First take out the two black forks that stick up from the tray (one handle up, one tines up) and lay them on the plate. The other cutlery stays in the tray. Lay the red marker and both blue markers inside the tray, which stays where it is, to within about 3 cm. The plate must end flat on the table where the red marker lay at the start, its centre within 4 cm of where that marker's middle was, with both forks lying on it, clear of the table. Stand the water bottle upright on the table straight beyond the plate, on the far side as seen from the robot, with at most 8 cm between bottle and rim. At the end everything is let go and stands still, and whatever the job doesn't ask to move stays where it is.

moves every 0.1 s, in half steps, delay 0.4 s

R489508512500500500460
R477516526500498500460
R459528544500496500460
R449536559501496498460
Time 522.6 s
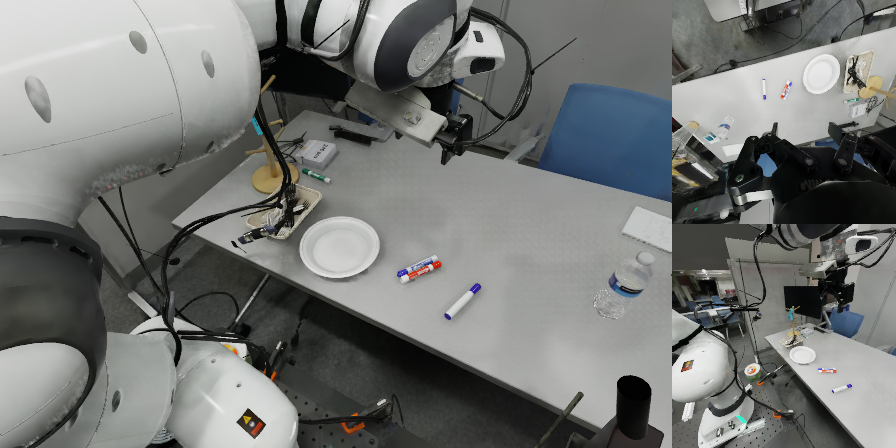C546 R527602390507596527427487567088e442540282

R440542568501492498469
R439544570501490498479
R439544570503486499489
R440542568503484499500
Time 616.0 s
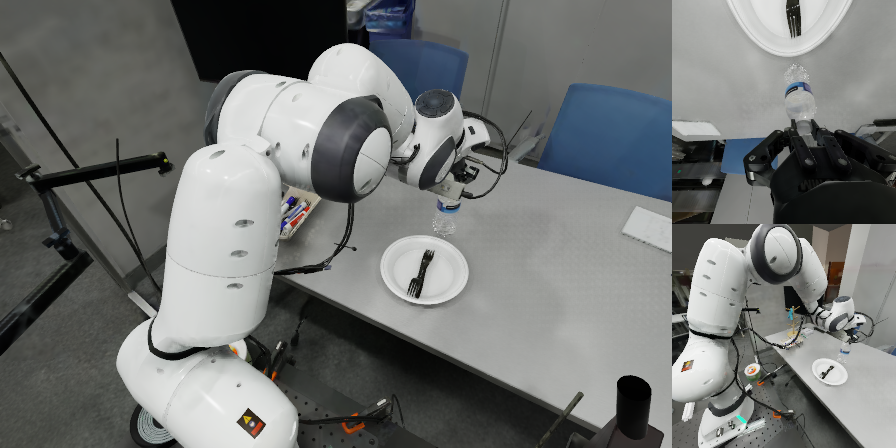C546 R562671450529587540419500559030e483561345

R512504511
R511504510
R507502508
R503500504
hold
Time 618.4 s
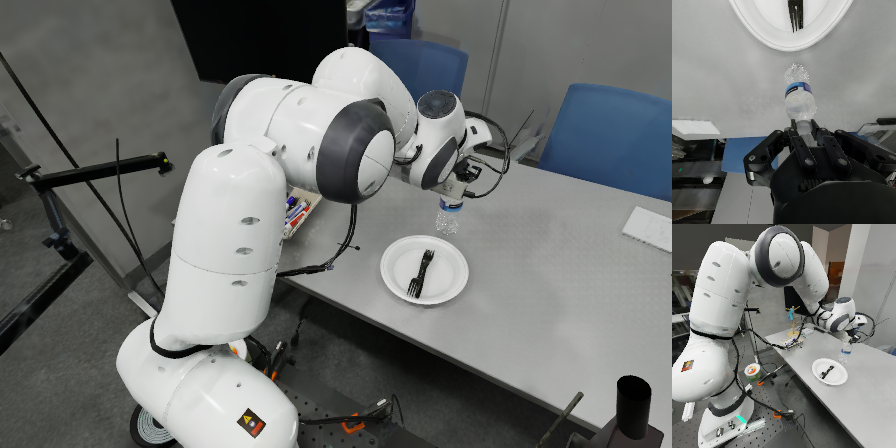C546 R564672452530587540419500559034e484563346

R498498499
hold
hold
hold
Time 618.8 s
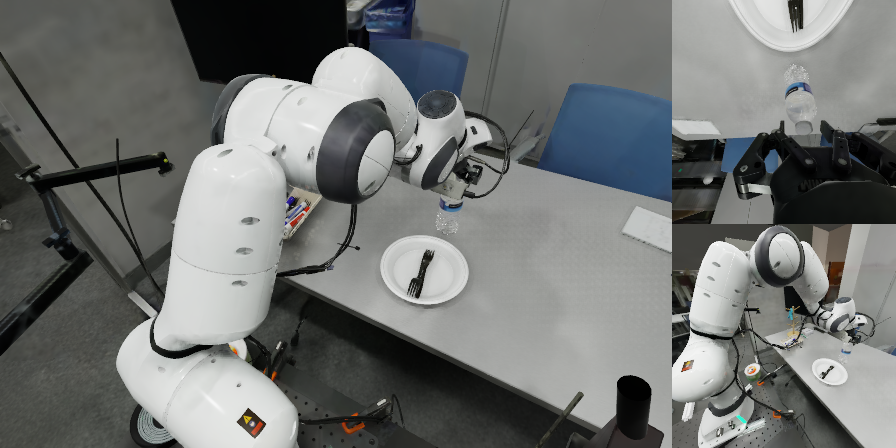C546 R564672452529587540419500559068e484563346

hold
hold
hold
hold
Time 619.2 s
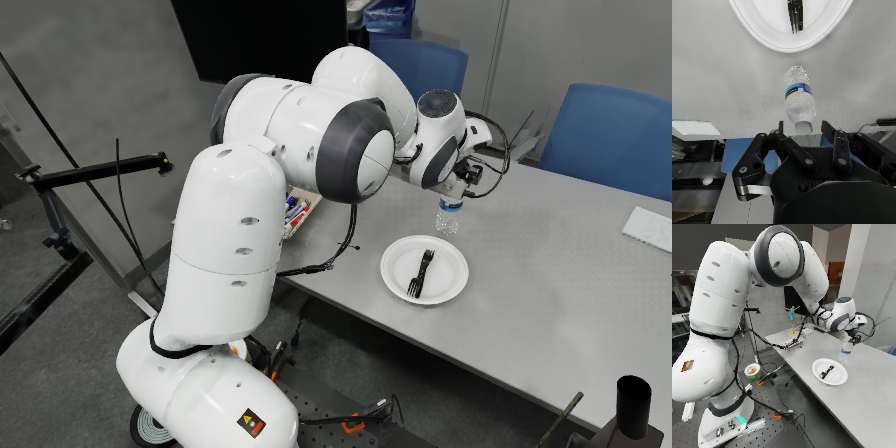C546 R564672452529587540419500559070e484562346

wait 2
R496490495
R491478491
R485460481
R476444472
R468430461
R463422454
R461420450
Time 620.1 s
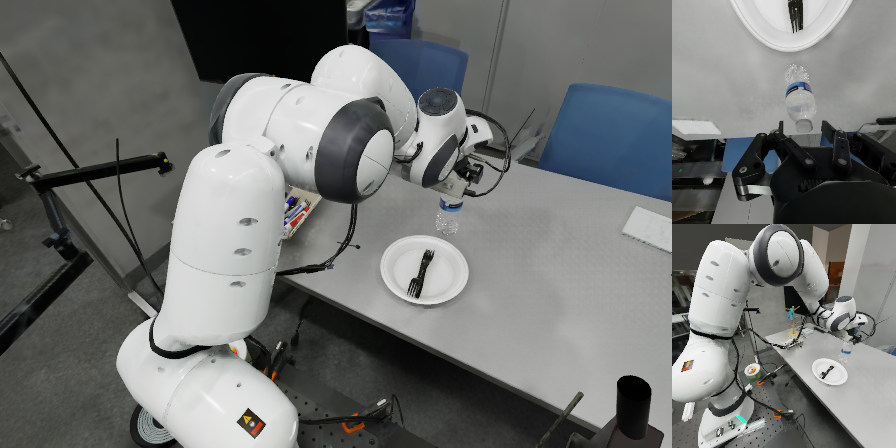C546 R564670452529587540419500559070e483561345

R460420447
R462430451
R467438456
R475462466
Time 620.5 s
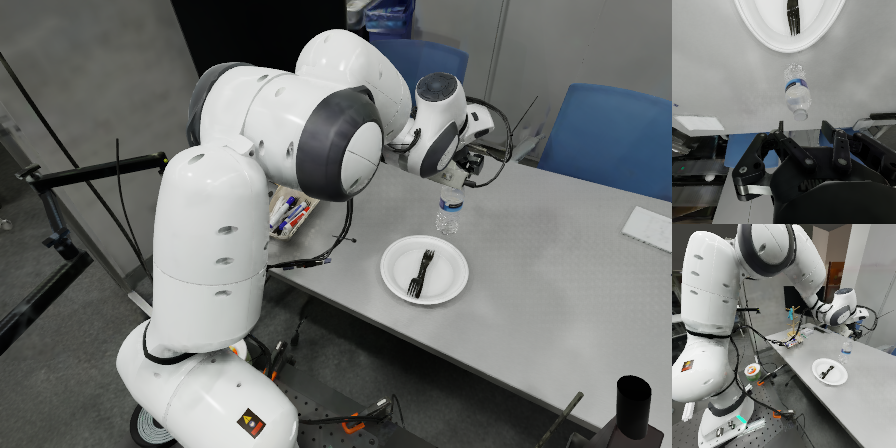C546 R561660449529587540419499559070e480556340

R484482478
R491498486
R495506493
R497506496
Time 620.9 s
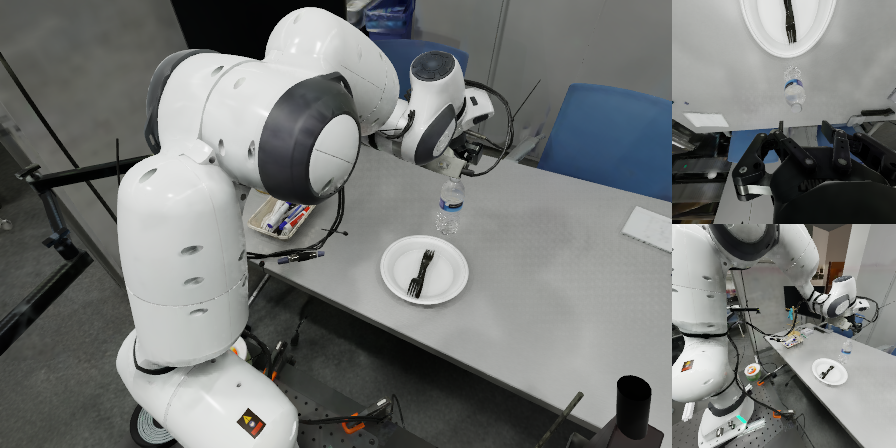C546 R557649443528587541419499559070e474549332

R499504497
hold
hold
hold
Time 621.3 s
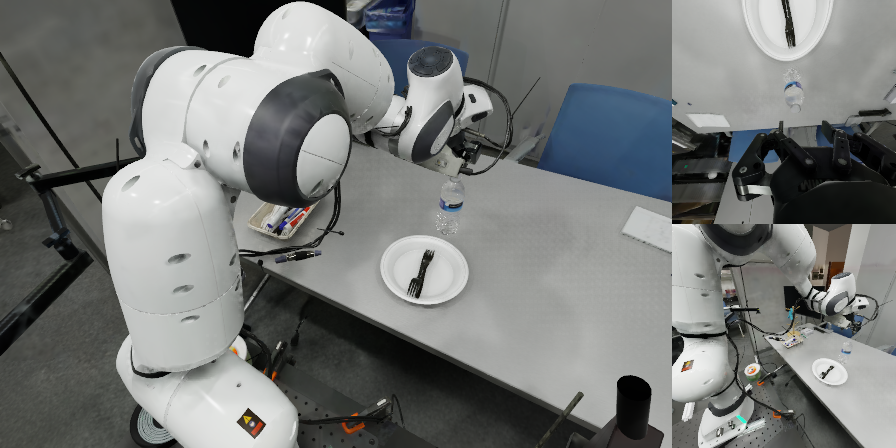C546 R556647441528587540419499559070e473547330

hold
hold
hold
hold
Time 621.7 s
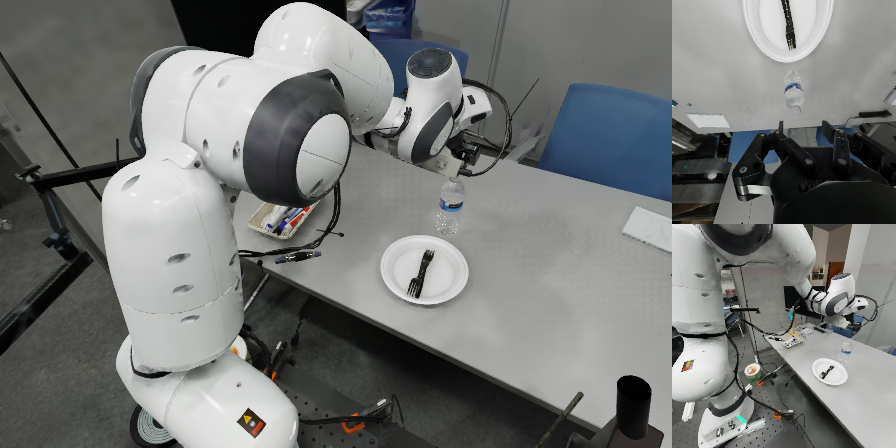C546 R555648441528587540419499559070e472547330

hold
hold
hold
hold
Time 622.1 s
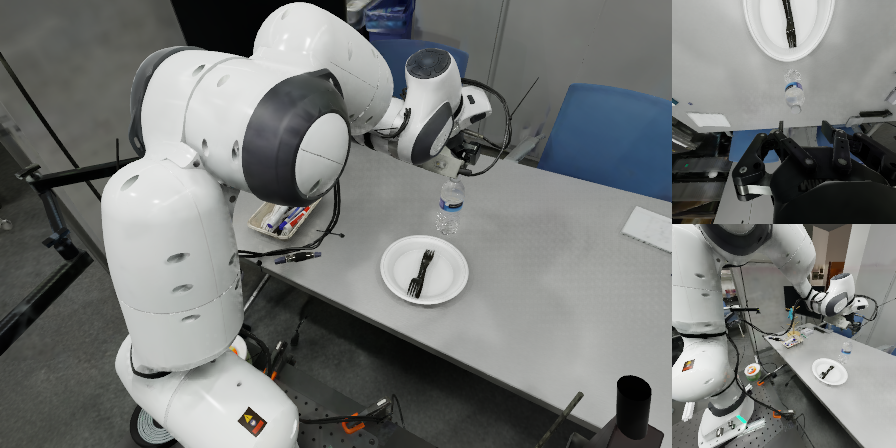C546 R556648441529587540419500559070e472547330

hold
hold
hold
hold
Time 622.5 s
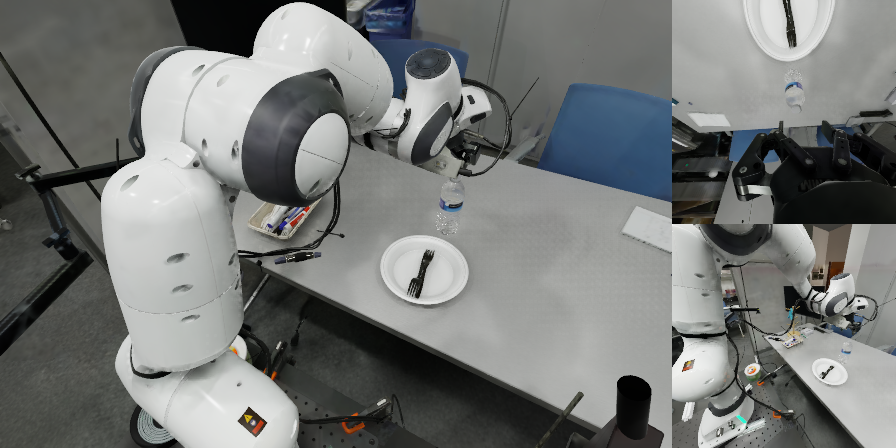C546 R556648441529587540419500559070e472547330

hold
hold
hold
hold
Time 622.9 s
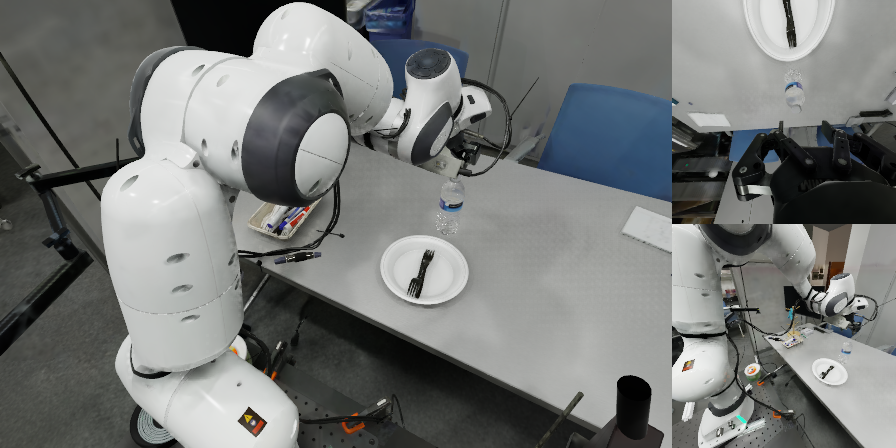C546 R556648441529587540419500559070e472547330

done
